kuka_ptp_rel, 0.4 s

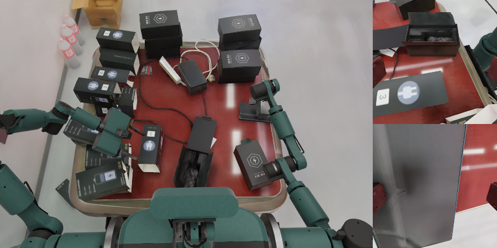R joints 163 -102 77 33 2 -88 114, 632 -333 37, 24 -2 -97, 96 -12 24, 86. L joints -60 67 90 -114 -32 -57 -40, 359 186 247, -20 -74 -64, -96 27 0, 86. Camera -38 11 1183, 46 0 -89, -2 -100 -1

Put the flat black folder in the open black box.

R: PTP_REL {A1 0.16, A2 -0.04, A3 0.48, A4 0.22, A5 1.35, A6 -4.06, A7 -0.16}
R: GRIP(86.0)
L: GRIP(85.8)
